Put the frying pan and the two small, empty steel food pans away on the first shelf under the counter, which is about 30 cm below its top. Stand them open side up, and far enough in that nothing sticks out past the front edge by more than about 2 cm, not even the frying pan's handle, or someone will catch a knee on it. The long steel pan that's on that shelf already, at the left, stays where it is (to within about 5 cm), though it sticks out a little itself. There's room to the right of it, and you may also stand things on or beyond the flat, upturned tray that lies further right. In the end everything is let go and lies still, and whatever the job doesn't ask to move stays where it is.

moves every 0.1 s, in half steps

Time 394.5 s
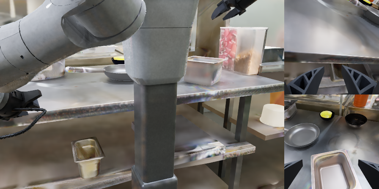C517 R581504511445557561576503565089e614473394 L418565415507552585592464514039e484497347

L505394491506514490500e499486489
L508420494505510493500e499490494
L505454496501506497500e500492496
L501482497e501496497
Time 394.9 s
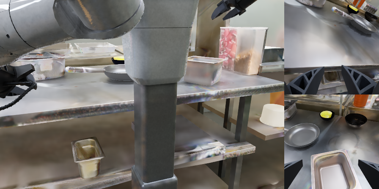C517 R581504511445557561576503565089e614473394 L419551414515549586591460507039e484495345

L499496498
hold
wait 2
L501502506501500497500e498504501
L506506526507504497500e490516507
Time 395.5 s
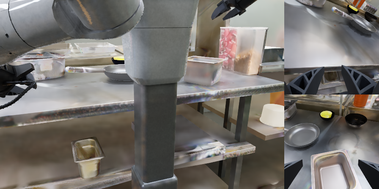C517 R581504511445557561576503565089e614473394 L420551415516548586591459507039e483497346

L512514557513508496500e480532514
L518518587519512493500e468548522
L524516615524518491500e457560532
L533512637529524491500e447570543
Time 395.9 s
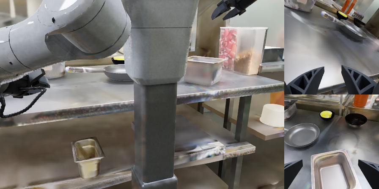C517 R581504511445557561576503565089e614473394 L423555430525537589589454494039e478504349

L542506657530528492500e438576556
L553496670530532492500e431576569
L564484674530538497500e422572582
L572474672528544502500e415566594
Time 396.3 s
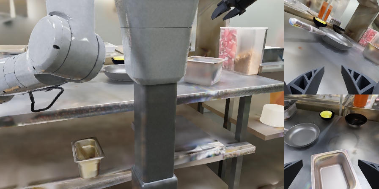C517 R581504511445557561576503565089e614473394 L437555467551516585580454461039e462520365

L575466666525546506500e408556604
L577464656521546512500e405542612
L576466639518546518500e404526615
L567470621514546524500e405510617
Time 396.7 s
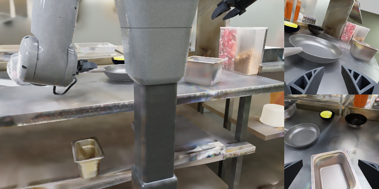C517 R581504511445557561576503565089e614473394 L453550496575512565565467431039e444527386

L552478604511542532500e406494614
L534486590508538536500e410478608
L514496575506532539500e417466600
L491502564502526541500e424458590
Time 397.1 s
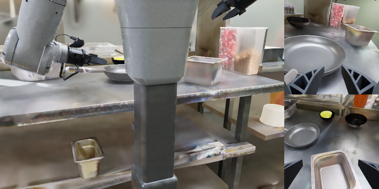C517 R581504511445557561576503565089e614473394 L460549512584530544551484415039e426523407

L473504555500520542500e429450579
L456506548501516539500e439448567
L447506541499512536500e447448556
L443504534498508532500e456452543
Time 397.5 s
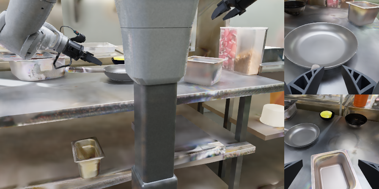C517 R581504511445557561576503565089e614473394 L453551520579550536544494410039e415514419

L447500528500504527500e466460532
L458500518501502520500e476470520
L474500510501500511500e486482511
L489500505e494492505
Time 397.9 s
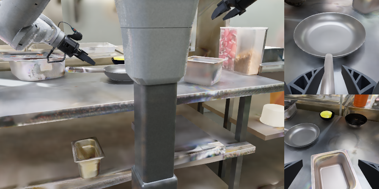C517 R581504511445557561576503565089e614473394 L445551524571561534543500410039e410508423

hold
hold
hold
hold
L503508505501500502514
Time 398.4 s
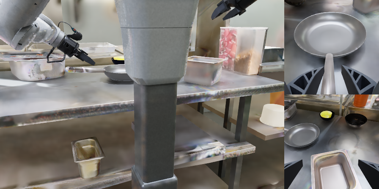C517 R581504511445557561576503565089e614473394 L444552524571562534543501410042e410508424

L506518508501500502514
L511524508500502500508
L512524507
L511524510e498494510
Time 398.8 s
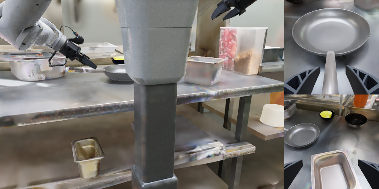C517 R581504511445557561576503565089e614473394 L446556526571562534543501410053e411508426

L511524510e497492508
L505524506
L508522507
L512520506
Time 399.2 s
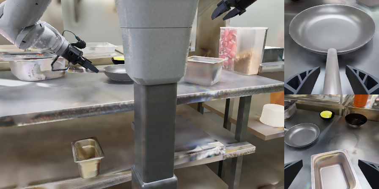C517 R581504511445557561576503565089e614473394 L447561527571562534543501410053e412508428

L511516504
L509512505
L509512505
L505508502500500500460
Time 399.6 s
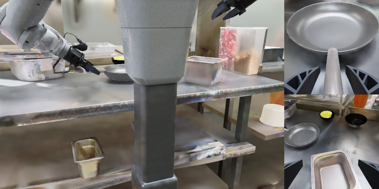C517 R581504511445557561576503565089e614473394 L448563528571562534543501410046e413508429

L504506500500500500460
L504504498500500500461
L504504498498500501478e495496498
L504504498498500501478
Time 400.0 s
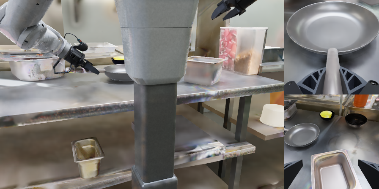C517 R581504511445557561576503565089e614473394 L449563528571562534543501410022e413508429

L501504497498500501478
L501492497
L501480497
L501460497
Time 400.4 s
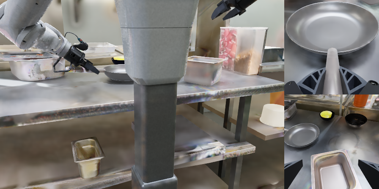C517 R581504511445557561576503565089e614473394 L449562527570563533543500410022e412508428

L501440502
L503426510505500497490
L503420512507500497490
L503442512505502497490
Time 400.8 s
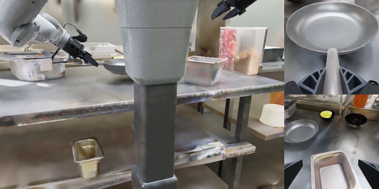C517 R581504511445557561576503565089e614473394 L448553527570564533543500410022e409506426

L504466509505502497490e487484504
L504480509e490488503
L503482507
L504480509
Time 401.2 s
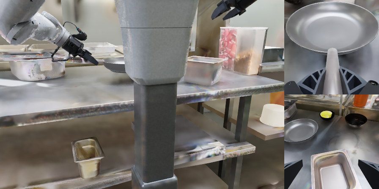C517 R581504511445557561576503565089e614473394 L448552527570564533543500410022e408505426

L506480508
L505484506
L502492504
L499496503
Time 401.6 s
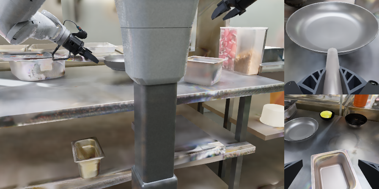C517 R581504511445557561576503565089e614473394 L449550528570562534543501410022e408504427

hold
hold
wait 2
L501502497e501502497
L499506489500500496490e502506490
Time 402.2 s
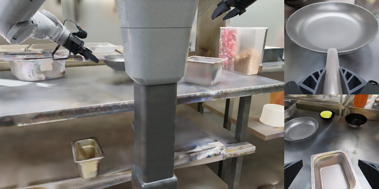C517 R581504511445557561576503565089e614473394 L449550528571562534543501410022e408505426

L499510479501500493490e501512479
L495514467500498491490e501518466
L493518457501498488490e502524454
L489522445502498486490e504526445
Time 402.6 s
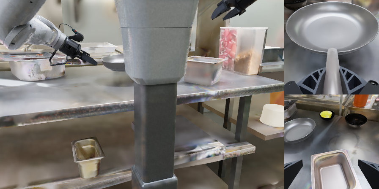C517 R581504511445557561576503565089e614473394 L448552521575556536544500410022e408508419

L484526434502496486490e505526433
L477526425502494486490e507524423
L472528414502494486490e509520413
L466528406504494489490e510514406
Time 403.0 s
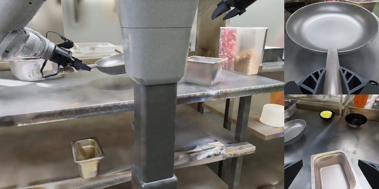C517 R581504511445557561576503565089e614473394 L442556507578547541547499412022e410512404

L459528397503492492490e510506402
L455522388504492494490e510498397
L453520380504494498490e511488395
L454516376502496504490e510476395
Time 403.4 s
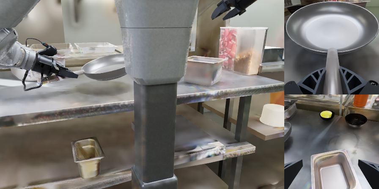C517 R581504511445557561576503565089e614473394 L433558485577543547551503414022e412511384

L453510374501496506490e509466398
L454504373501500511490e509456403
L459498373500504513490e508446410
L465490377498506514490e506438415
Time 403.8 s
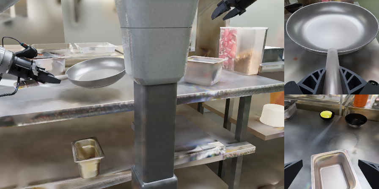C517 R581504511445557561576503565089e614473394 L423557461574547548549511414022e413502365

L470484381497508517490e504432425
L475482388497512517490e502428435
L482478398494516516490e499426447
L487476409494518516490e495426458
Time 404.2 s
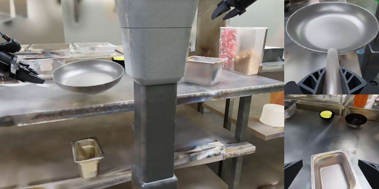C517 R581504511445557561576503565089e614473394 L418551441571556542539518409022e413488353

L491474418496520515490e494428465
L497476424495522513490e494430474
L500476436494522512490e491436482
L503478445494520510490e492442488
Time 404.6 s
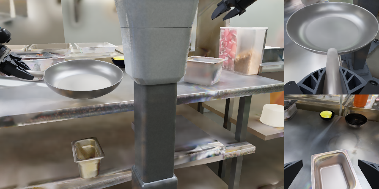C517 R581504511445557561576503565089e614473394 L416545428571564530522521405022e412476348

L505482455493518508490e492450493
L506486462494516505490e494458496
L508490470495514504490e495466498
L504494476495510504490e496474500
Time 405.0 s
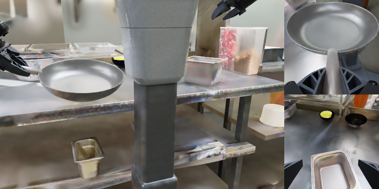C517 R581504511445557561576503565089e614473394 L417542423571567522511520403022e411468347

L504498485496506502490e496484500
L502500490e498492501
L502502495
L502502495
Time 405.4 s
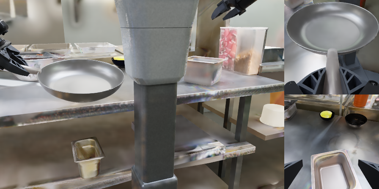C517 R581504511445557561576503565089e614473394 L418541421571568520509519402022e411466347

L502504495
L500504496
L501502497
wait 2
L495512485497496499490e508502494
L482540444491482500490e529506477
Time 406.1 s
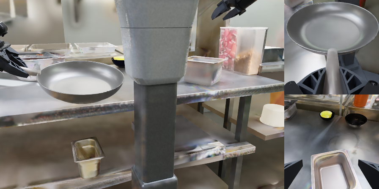C517 R581504511445557561576503565089e614473394 L417543418570568520511517402022e413467346

L472574387484466499490e561510455
L489598334477454493490e587514445
L527606298471450490490e604514443
L571600288469450486490e613514450
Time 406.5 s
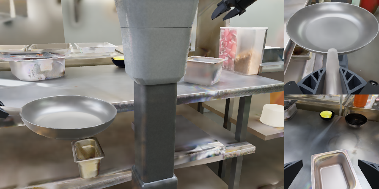C517 R581504511445557561576503565089e614473394 L417563384565570529541500409022e429469336

L603582304472456483490e609512463
L610558347477466484490e589508477
L580532408486480489490e557504488
L536510465495492494490e522502496
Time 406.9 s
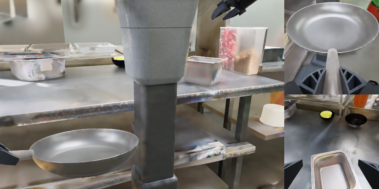C517 R581504511445557561576503565089e614473394 L434573358565568533558484420022e444471332

L509502491
hold
L504500494
L504500494
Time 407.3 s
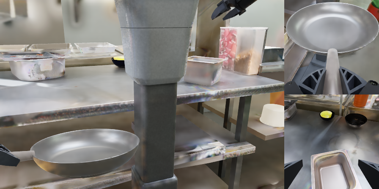C517 R581504511445557561576503565089e614473394 L435574357565568533558483420022e445471332

L503500496
hold
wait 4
L496504506501496502490e504504500
L489520528504486505490e508518503
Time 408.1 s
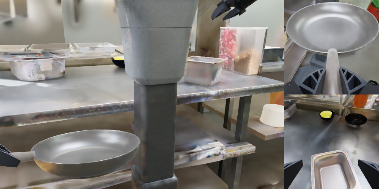C517 R581504511445557561576503565089e614473394 L435574357566568533558483420022e445471332

L476540560511470508490e514538506
L461558590514458511490e519560511
L447574612517448512490e523576520
L432584630519440513490e524592531
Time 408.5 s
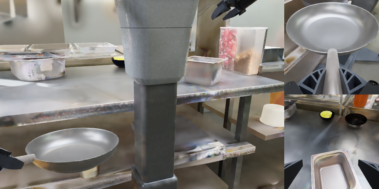C517 R581504511445557561576503565089e614473394 L428585372548569554579493439022e449481334

L421590645521434512490e524602542
L415592652522430509490e524608555
L415594656520430506490e525610570
L419594659518432505490e522606583
